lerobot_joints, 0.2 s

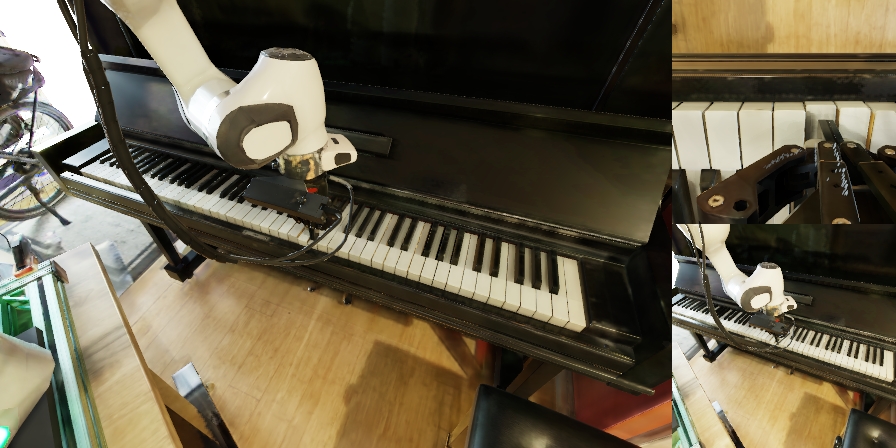R joints -4 29 1 -133 0 163 -27, 507 -29 5, 0 0 -100, -41 91 0, 0. Camera 268 -412 476, 43 56 -71, 75 -65 -5
{"j1.pos": -3.6, "j2.pos": 28.8, "j3.pos": 0.7, "j4.pos": -133.0, "j5.pos": 0.1, "j6.pos": 162.8, "j7.pos": -27.4, "grip.pos": 0}

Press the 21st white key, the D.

{"j1.pos": -3.5, "j2.pos": 28.9, "j3.pos": 0.4, "j4.pos": -132.8, "j5.pos": -0.3, "j6.pos": 162.8, "j7.pos": -27.5, "grip.pos": 0}
